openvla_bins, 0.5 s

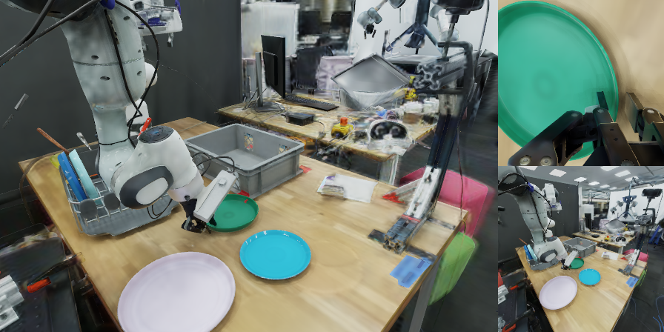R -111 169 857, 23 69 68, -47 70 -54, 25. Camera 540, -5 -90 -43

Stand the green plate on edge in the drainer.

128 128 128 128 129 128 0
